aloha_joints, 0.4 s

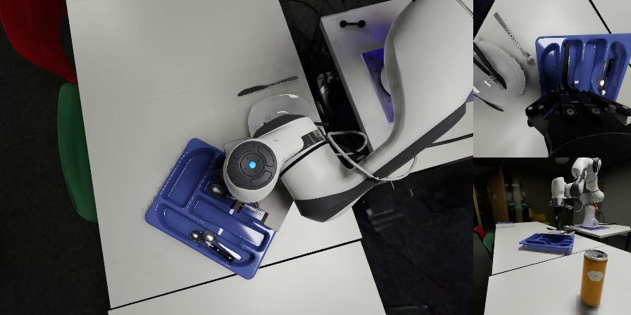R joints 27 27 -8 -112 8 138 60, 575 211 113, -3 1 -100, 71 71 -1, 11. Camera 626 272 817, -7 -21 -97, -96 26 1
[0.479, 0.476, -0.135, -1.959, 0.131, 2.416, 1.053, 0.13]

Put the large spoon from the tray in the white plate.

[0.344, 0.170, -0.111, -2.411, 0.248, 2.447, 0.634, 0.00]
